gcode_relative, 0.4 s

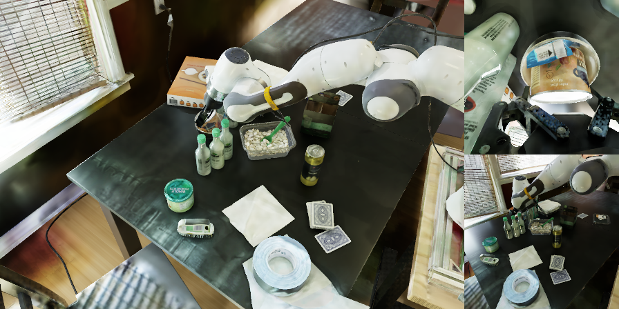R 881 -39 79, 40 -9 -91, 2 100 -9, 88. Camera 356 819 955, 30 -61 -73, -90 -44 0

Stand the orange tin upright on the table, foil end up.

G91 G1 X0.0 Y-0.1 Z-0.4 A0.0 B0.0 C0.0 S48.5
